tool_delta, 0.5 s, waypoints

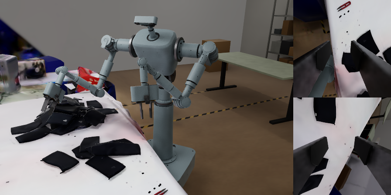R -637 650 1519, -26 74 -62, -30 -67 -68, 60. L -1 601 1339, 6 97 -23, -96 0 -27, 44. Base. Head 0 66. Camera 912, 0 34 94, 100 0 0

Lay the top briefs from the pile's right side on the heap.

R500500500500500500499 L500500500500500500501 B499497516 E500499
